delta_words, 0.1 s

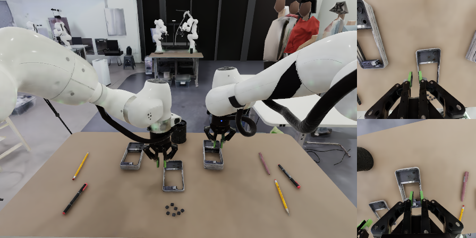R 177 514 745, 1 100 5, 99 0 -14, 19. L -69 534 639, 0 100 1, 100 0 3, 18. Camera 585, 0 46 89, 100 0 0

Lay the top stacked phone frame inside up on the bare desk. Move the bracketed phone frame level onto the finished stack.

R right 14 up 2 away 3 tipaway 1 ccw 3 close 1 L right 10 down 2 near 6 tipaway 0 open 1
